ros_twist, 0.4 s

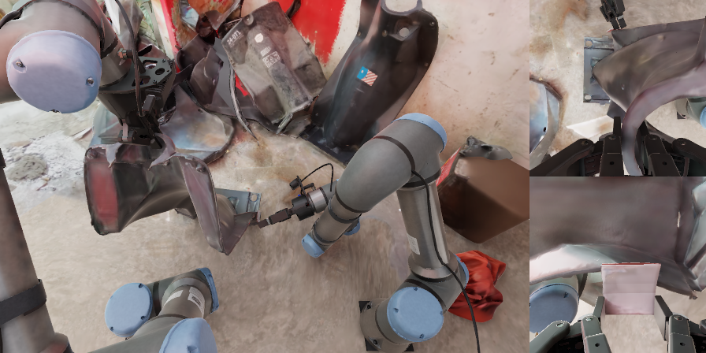R 276 29 112, -31 91 -28, 46 -11 -88, 49. L 260 252 529, 6 -14 -99, -99 9 -8, 16. Camera -134 40 980, 57 -2 -82, 1 -100 3

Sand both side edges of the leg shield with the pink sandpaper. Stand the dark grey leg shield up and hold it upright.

right_twist: {linear: {x: -0.005, y: 0.001, z: -0.005}, angular: {x: 0.09, y: 0.02, z: 0.05}}
right_gripper: {position: 0.038}
left_twist: {linear: {x: 0.000, y: 0.000, z: 0.000}, angular: {x: 0.00, y: 0.00, z: 0.00}}
left_gripper: {position: 0.000}
